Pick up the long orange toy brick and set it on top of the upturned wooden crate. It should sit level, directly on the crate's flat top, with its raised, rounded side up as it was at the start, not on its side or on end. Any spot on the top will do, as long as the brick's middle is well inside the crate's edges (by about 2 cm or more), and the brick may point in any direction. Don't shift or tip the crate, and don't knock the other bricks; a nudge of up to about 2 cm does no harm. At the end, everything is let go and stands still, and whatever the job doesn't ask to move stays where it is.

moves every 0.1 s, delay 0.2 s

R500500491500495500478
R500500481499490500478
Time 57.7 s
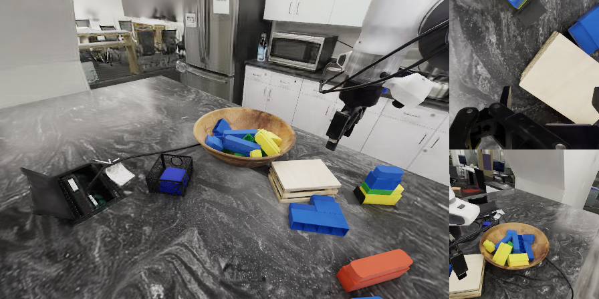C536 R577571356504600503426505433088e667472285

R501500467499484500481
R504501455499480501491
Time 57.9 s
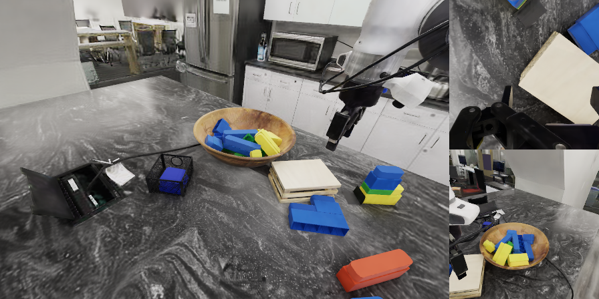C536 R576571355504600503427505432080e667472285

R507500455499481501500
R509499451499481501500
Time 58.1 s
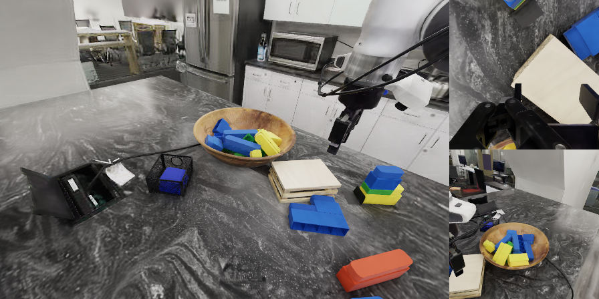C536 R575571352504600503433505426066e668472285

R510499449498480501500
R510499454498481501500
